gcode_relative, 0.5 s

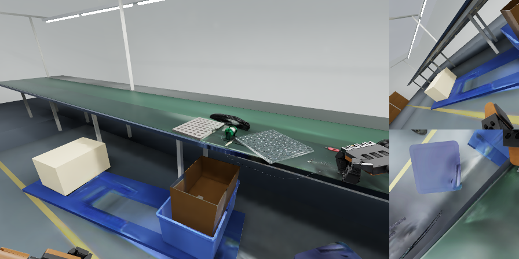R 706 -611 6, 8 3 -100, -83 55 -5, 25, tips -97 -80 143, -89 -103 139, -65 -119 138, -37 -90 43, -19 -109 34. L 571 502 -292, 88 28 -38, 27 -96 -7, 151, tips -94 46 167, -183 208 115, -159 231 111, -37 91 42, -18 109 35. Base. Camera 82 1 492, 92 1 -40, 1 -100 -1

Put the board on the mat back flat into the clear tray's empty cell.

T1 G91 G1 X-4.3 Y3.0 Z0.1 A0.0 B0.0 C0.0 S23.6
